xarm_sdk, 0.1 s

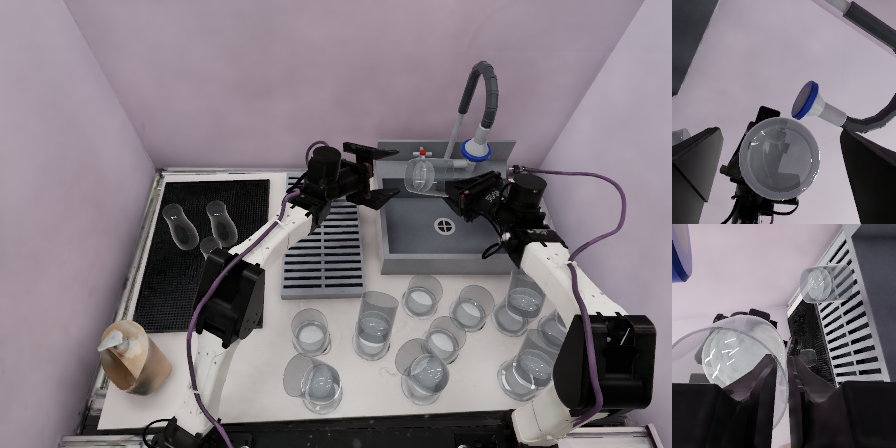R 488 -200 254, 84 46 -28, -20 -23 -95, 7. L 537 -90 251, 57 -79 -22, 47 10 88, 85. Camera -85 46 934, 57 -1 -82, 0 -100 1
right.set_servo_cartesian([487.5, -200.3, 253.6, -106.5, -5.8, -59.5])
right.set_gripper_position(66)
left.set_servo_cartesian([536.6, -90.3, 250.7, 104.0, 25.6, 41.7])
left.set_gripper_position(844)

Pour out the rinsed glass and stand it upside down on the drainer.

right.set_servo_cartesian([487.5, -200.4, 253.7, -106.5, -5.8, -59.5])
right.set_gripper_position(0)
left.set_servo_cartesian([527.7, -110.3, 255.1, 103.5, 26.0, 42.2])
left.set_gripper_position(848)
